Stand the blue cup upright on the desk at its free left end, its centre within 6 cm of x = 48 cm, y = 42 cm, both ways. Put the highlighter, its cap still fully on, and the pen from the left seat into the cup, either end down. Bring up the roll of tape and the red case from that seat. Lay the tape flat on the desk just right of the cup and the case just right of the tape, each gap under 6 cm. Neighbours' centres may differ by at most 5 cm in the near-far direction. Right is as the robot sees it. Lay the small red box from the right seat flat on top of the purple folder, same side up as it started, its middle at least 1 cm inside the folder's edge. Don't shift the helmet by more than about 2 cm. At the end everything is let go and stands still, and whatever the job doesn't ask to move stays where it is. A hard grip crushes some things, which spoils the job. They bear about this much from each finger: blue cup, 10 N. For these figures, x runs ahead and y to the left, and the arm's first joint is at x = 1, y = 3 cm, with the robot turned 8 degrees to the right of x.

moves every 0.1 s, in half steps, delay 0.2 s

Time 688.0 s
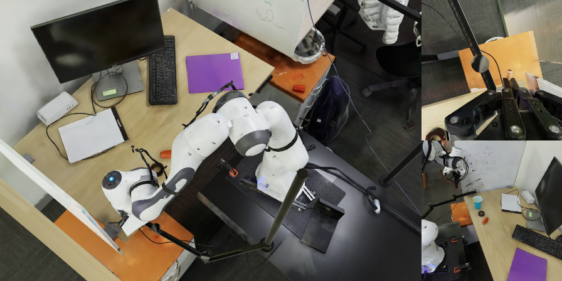C562 R429882362514597483419501441007e521766410

R499468623462534477493
R489472622460536482493
R480478617459536485493
R473486616458538487493
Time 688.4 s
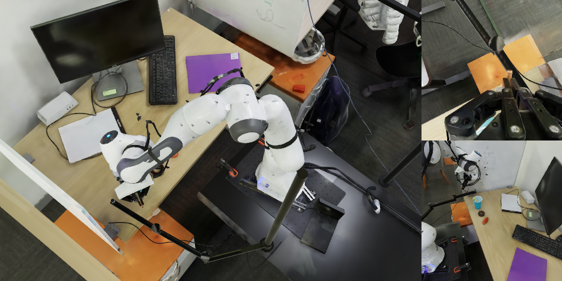C562 R428878382522589460410503457007e521764421

R470494602462534490493
R468502589465532493493
R472504565472524494493
R474502546479518495493
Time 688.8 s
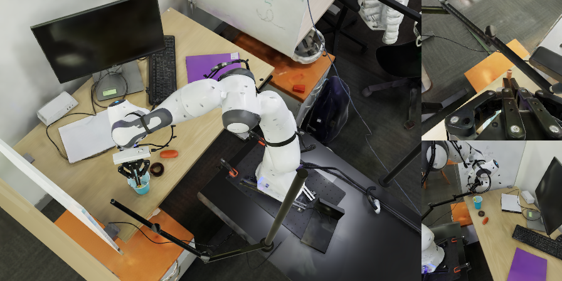C562 R425875399516579441404500473007e519764429

R480500523487510495493
R487496504494504496493
R491494495
R495494494
